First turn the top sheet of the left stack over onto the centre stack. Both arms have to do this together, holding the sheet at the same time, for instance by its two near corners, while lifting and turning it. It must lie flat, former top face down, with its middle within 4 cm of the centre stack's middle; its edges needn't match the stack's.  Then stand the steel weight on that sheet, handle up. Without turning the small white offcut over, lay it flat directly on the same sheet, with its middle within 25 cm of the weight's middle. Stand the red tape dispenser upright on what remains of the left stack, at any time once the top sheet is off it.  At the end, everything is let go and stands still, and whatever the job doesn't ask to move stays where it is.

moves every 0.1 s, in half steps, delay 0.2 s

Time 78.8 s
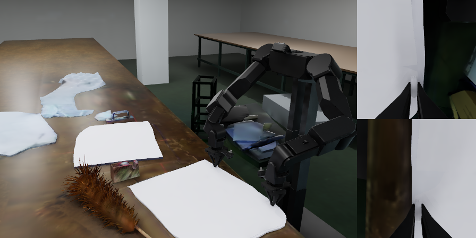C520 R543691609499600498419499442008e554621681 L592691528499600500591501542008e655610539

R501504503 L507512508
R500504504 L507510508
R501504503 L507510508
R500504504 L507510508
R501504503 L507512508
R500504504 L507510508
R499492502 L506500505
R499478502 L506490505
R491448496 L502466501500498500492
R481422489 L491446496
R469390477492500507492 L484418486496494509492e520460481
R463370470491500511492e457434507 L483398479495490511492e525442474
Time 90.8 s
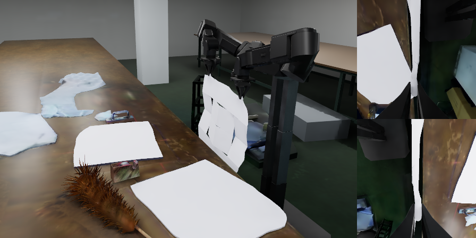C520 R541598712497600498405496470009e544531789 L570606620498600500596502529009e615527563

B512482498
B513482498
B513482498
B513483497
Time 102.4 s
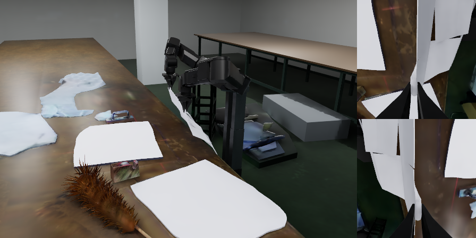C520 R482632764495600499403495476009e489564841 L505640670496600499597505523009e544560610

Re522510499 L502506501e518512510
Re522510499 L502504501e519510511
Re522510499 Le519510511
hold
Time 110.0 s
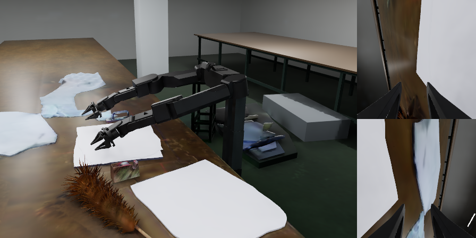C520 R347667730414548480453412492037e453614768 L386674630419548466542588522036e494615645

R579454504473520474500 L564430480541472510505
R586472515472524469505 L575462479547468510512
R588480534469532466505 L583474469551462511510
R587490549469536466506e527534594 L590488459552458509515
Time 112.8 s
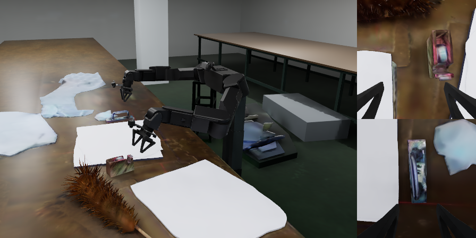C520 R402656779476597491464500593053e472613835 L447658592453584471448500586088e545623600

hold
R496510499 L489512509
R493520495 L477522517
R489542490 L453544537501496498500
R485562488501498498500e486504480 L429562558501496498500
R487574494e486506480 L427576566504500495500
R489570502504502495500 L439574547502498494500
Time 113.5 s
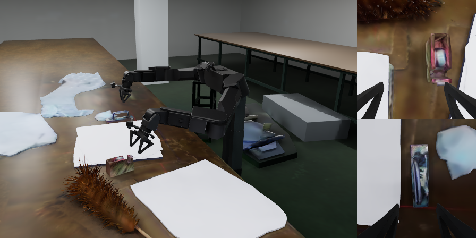C520 R400659776473596489462500593053e471613834 L442661594453583470446500584088e541624602

R481546500 L455566514501494496500
R489552501 L463564502
R496558505502502494500 L470562494
R496554505502502494500 L475558492
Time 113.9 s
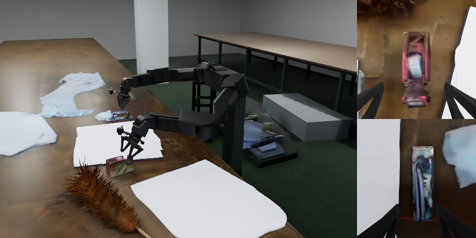C520 R397668774474596489461500592053e469614830 L431673601453583470445500584088e528630609

R496544507 L479546493
R499542508 L482540498
R501536509e498502495 L486528504
R503532510e498500495 L489522509
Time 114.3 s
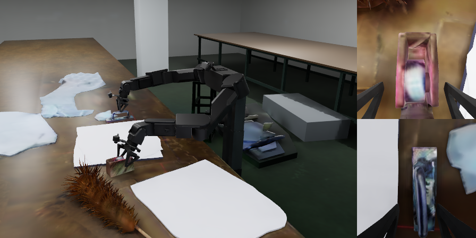C520 R395673774474596488461501592053e468617828 L427681598454583469445500583088e524633613

R503520510 L490514509
R494502504 L492512512
R494500504499502502460 L492508516502500501460
R494500504499502502460 L492508516502502501460
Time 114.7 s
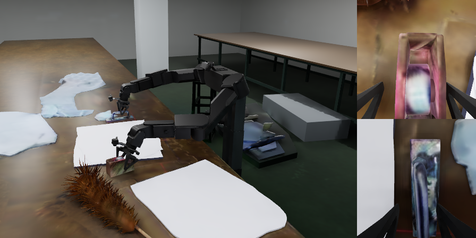C520 R396678774476597490461500592053e467617828 L426684597455584469444501583088e523633614

R497500503500502500461 L492508518503502499460
R500502500500500500481 L493510514501502498460
R501502498500500500483 L493508514500502500460
R501502498500500500483 L494508511501502498460
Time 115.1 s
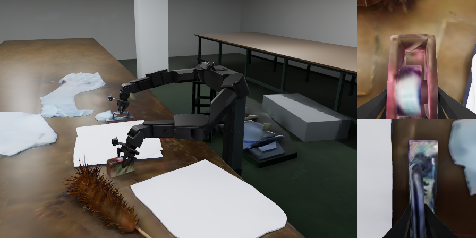C520 R396678775476597490462500592017e467617828 L425683597454583469444500583050e523633614

R500502500500500500483 L495508513501502498460
R500492500 L496496511e496508505
R500482500 L496486511
R500456500 L492460510
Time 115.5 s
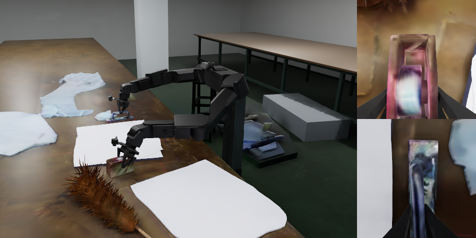C520 R396678775476597490462500592017e467617828 L425683597455584469444501583050e523633615

R496430501 L495436502
R489410494496500507490 L492420499
R479394493494500513490 L486404493495502509490
R473394493492498516490 L487408483494500511490
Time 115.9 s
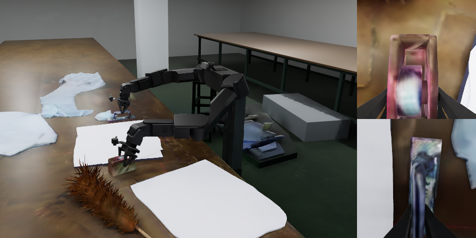C520 R399678775482598494462499592016e467616827 L427683601459587472444501583050e522633615

R470396496490500518490e504448512 L491424476494498511490
R472412501490502516490e505454510 L495446479493498508490
R475424504495502515490 L494454481494500506490
R473434504495502515490 L493454483496500507490
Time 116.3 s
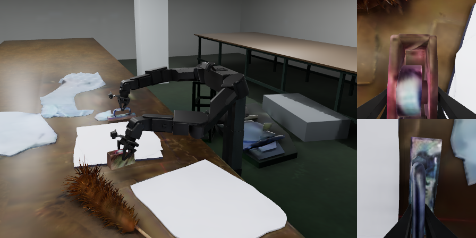C520 R399672774483598493461500592016e467612827 L426675601458586472444500583050e522630614

R474436502493500514490 L492454480495498509490
R475434500493500514490 L492452480495498509490
R474432502493502514490 L493454483496500507490
R477438500494502513490 L494462485496500507490
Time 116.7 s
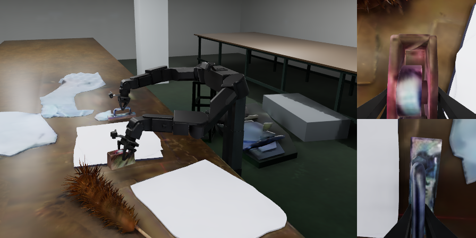C520 R399671774483598493461499592016e467611828 L426675601458586472444500583050e522630614

R484458497495500509490 L497480490
R494484494 L500496500
R501504498
R503506499
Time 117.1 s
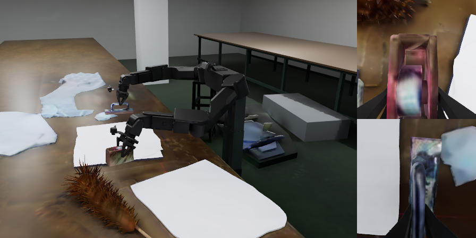C520 R396663775476597490462500593016e467608829 L425670599456584470444500583050e522628613

R503506499
R503506499
R503506499
R503506499
R503506499
R503506499
R503506499
R501504498
R501504498
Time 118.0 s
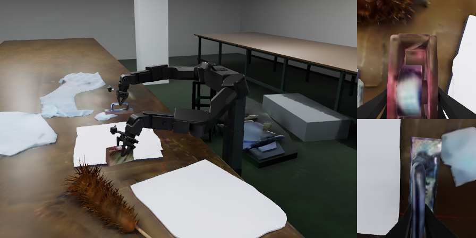C520 R396663775476597490462500592016e467608829 L425669599455584470444500583050e523628613

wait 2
R503500491 L508502494
R507500479 L515502488
R519500445500496500490 L536504474
R530500413500492500490 L554510466
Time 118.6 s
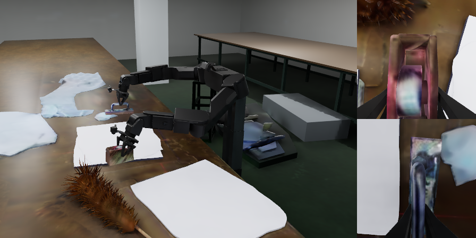C520 R396663775477597491463500593016e467609828 L426669599455584470445500583050e524628612

R542498377498488499490 L571514459
R547496362498486499490 L579516455
R548494358497484501490e462490426 L582514452
R548494364499486502490e466486421 L582514452
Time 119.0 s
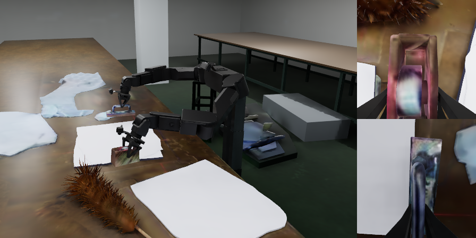C520 R401663761477597492464500593016e464609822 L435667591454583469444501583050e533628606

R542484375501490503490 L579510455
R532472376498490506490 L579510455
R532468374498490506490 L579512453e579508480
R535472372498492506490 L582512452e577506484
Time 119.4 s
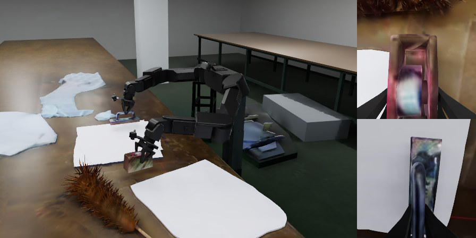C520 R412666736479597490458500591016e457610806 L452668580455584469444501583050e550627599

R536478375499492504490 L578512451
R535484379499492504490e489474395 L580518451
R525492396501496504490e495476403 L572522455
R518494411501498504490 L567530459
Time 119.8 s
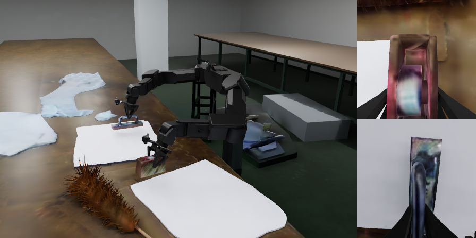C520 R420665711480597488453501588016e453610788 L467669570454584470445500583050e565627596

R506504426 L555536470
R506516441 L550542473504498495490
R505520461 L536534481
R506520477e505500468 L527526482503496497490
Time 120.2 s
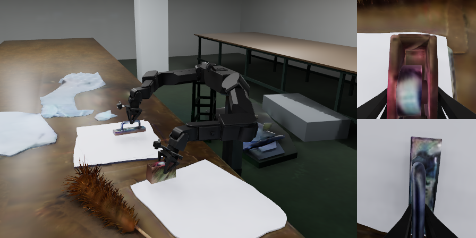C520 R426666693478597487451501587016e453609771 L478672563454583469445500584050e575624594

R499510491e501492484 L517514487
R496498499 L514512490
R491486497 L513512492
R491486495 L511512493
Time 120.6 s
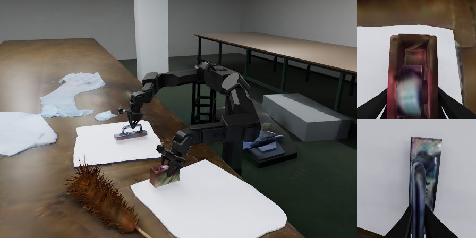C520 R428671689480597488451501587016e453611766 L481675561454584470446500584050e578624594

R491484495 L511512493
R491486495 L511512493
R494486494 L508508494
R496486494 L505506498
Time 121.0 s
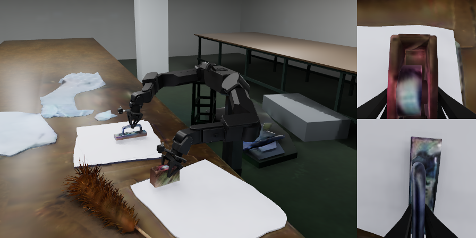C520 R427671689480597488451501587016e453611766 L481675561454584470445500584050e578624594

R497492497
hold
hold
hold
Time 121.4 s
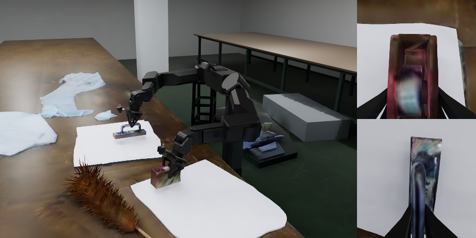C520 R426669689478597487452500588016e453609765 L482676560455584470445500583050e578624594

R500514500 L500512500
R500526500 L500522500
R504540501 L499534502
R507554505 L496538505
R511552506504500495490 L494532511
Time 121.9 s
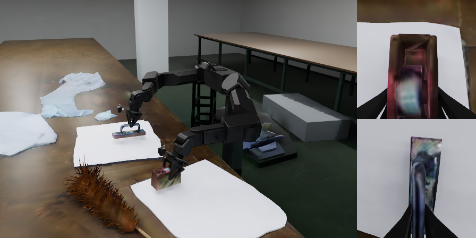C520 R425669688476596487452500588016e453610765 L483678559455584469444500583050e578625594

R511540504 L492526512
R508522501501500496540 L488518515502502501533
R508518501501498498540 L488514517502502501533
R513526505502498494532 L487514519503504499529
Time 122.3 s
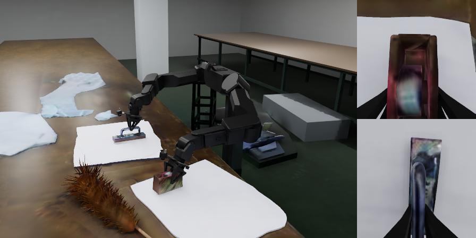C520 R425674688476596487452500588020e453612765 L484681558455584468443501582051e579625595

R524560517508500488512 L489518519503504497508
R529572521509500486500 L490518518
R530574519509500486500 L489518519
R526562517506500487500 L490514516
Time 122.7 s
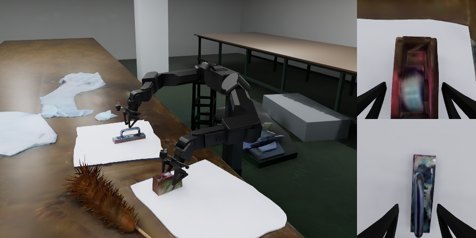C520 R423667686472595484451500587054e453610765 L484681558455583468443500582081e579626595

R516542514505500491500 L495510509
R506516508 L498506506
R502506505 L499504502
R501506503
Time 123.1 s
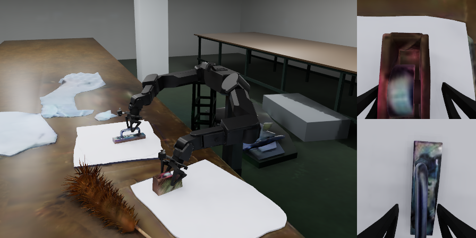C520 R426674687476596486451501587054e453614765 L483683560455584470444500583081e577627595

R501506503
R501504503
R501504503
R502504501
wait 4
R502486501 L508486503
R504472501 L513474506
R500442506 L527442507497500501506
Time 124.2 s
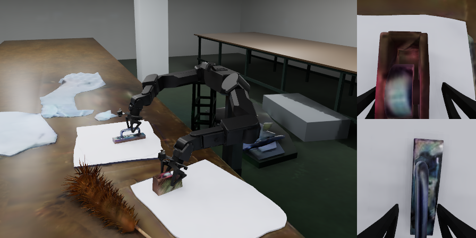C520 R426675688478597487451501587054e453614765 L483683560455584470444500583081e578626595

R494418513 L542416508497500503506
R467414541496498511500 L552400509494500504506
R456436567494496511500 L553404518
R440472606495496507496 L542430549497506501500
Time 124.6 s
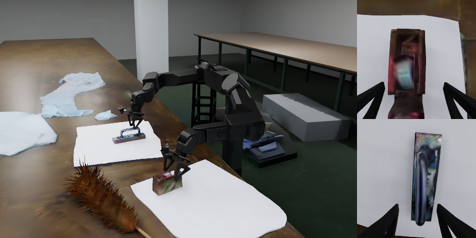C520 R428668690479597487450501587054e453610768 L488674562456585470443499582086e583621594

R430484622495496509500 L537452566498506499500
R425490631495498509495 L491484592501512496487
R428494628495496509500 L449498605499516496487
R428496628493496508495 L418508615503518499483
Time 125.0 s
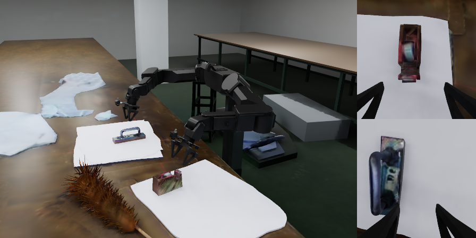C520 R418665710476596484445500584051e453606788 L496662570457585470443500582085e590614594

R430500630494496506500 L410506625506522500490e415566502
R423504636495500507495 L419500612502518501484e415556507
R419502637495502509500e534518584 L420498608503514503490
R419500637495502509500e533520571 L421498606502516501485
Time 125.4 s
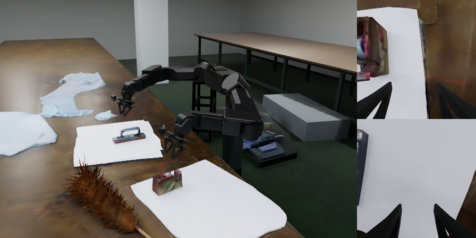C520 R406666734474594478438501578045e458607810 L483666591459588475452502588062e578624594

R423504638494502506500 L422502609503516499490
R418502645495504507494 L423502607503516499484
R415498648497506508494 L422502602503516499489
R420502640497506508495 L425504595501512498484e398494530
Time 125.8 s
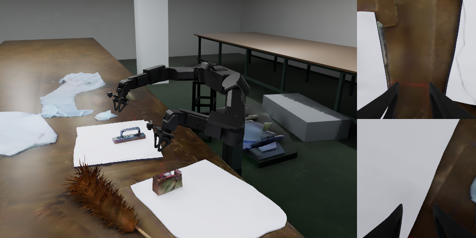C520 R393667758472592473432501574042e463609822 L468668613458589481461501592041e558631598

R426502633497506508500e501512503 L424506592501510498490e397484536
R446500602498508506500e499512497 L426502593499512496484
R459500568497510503500 L425504595501512496490
R481496523 L429506588501510498490
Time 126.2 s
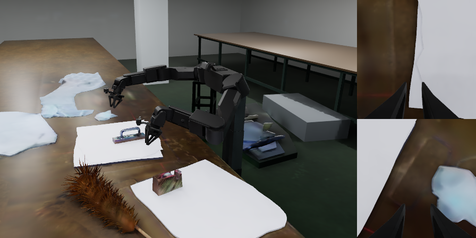C520 R381668783469590471430500572036e465609825 L453670634459590487470500595019e538632605

R486492504 L436504575501508498495
R492488493 L455500546501506498493e447472532
R492488491 L468494525e464464517
R492488491 L484486497495498502500
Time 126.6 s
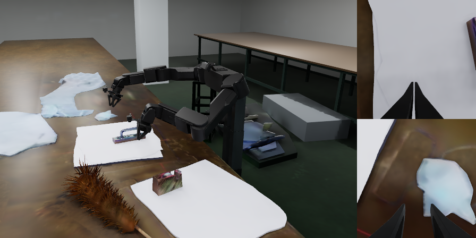C520 R378670790468590471432500574036e465610825 L440673653461592493479499598001e522633615

R492488491 L492490493
R492490493 L497496497
R495494496 L497494497
R497496503 L497494497
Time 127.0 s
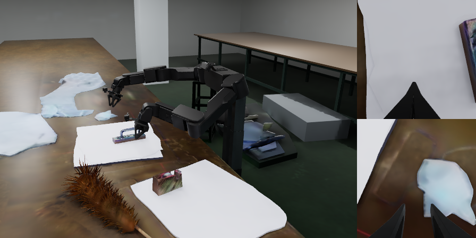C520 R378670789468590471432500573036e465610825 L438673655461592492479500598000e518630617

R497496501 L496494499
R497496503 L497494497
R499496502 L498494499
R500496500 L498496499
hold
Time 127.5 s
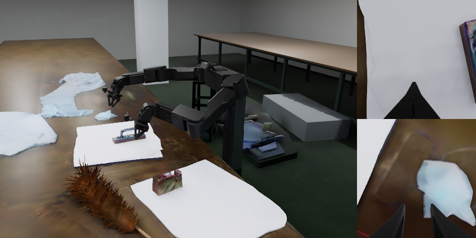C520 R377669789468590471432500574036e465610825 L437673655461592492479500598000e518630617

hold
hold
hold
hold
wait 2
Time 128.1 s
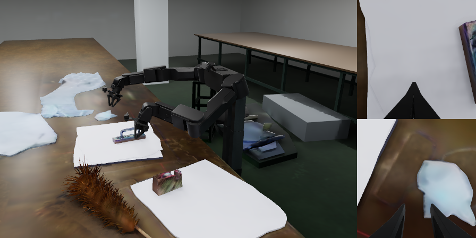C520 R377669789468590471432500573036e465610825 L437672655461592492479500598000e518629617

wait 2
R493512496497500501500 L500510500
R490524492 L500520500
R480558491497502503500 L504548501
R475584481494502506500 L506572502
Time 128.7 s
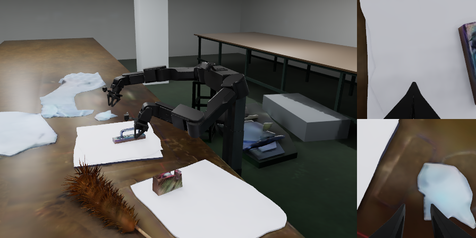C520 R376669788466589469432500573036e464611824 L437672654459591491479500598000e518630617

R482608483496504501500 L512592502503500492500e506540508
R490610492499504497500 L513586500502498494500e508538509
R492584504 L510566497
R497568509502504494500 L512558502500500494500
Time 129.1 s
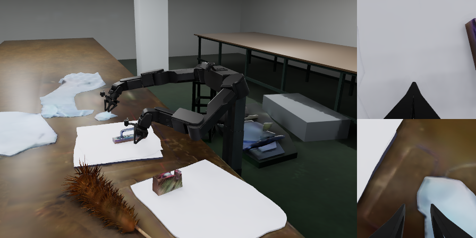C520 R370679782460584463431499573036e460615815 L436681655458590492479499598000e518634618

R501560515504504495500 L511548504500500494500
R504558518506506496500 L511542499
R511550517506502496500 L511538499
R511544517506502494500 L513534500
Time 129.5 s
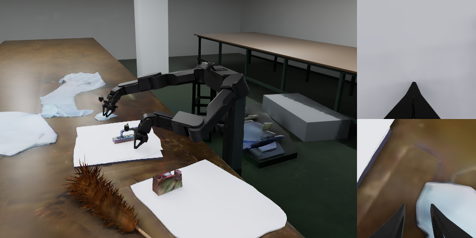C520 R367686780459582462432500573036e457619805 L436688654459591491479500598000e518637619

R511536510504502493500 L512530502
R510530508504502495500 L512530502
R510526508503500497464 L513530500
R512526508504500495464 L513530500
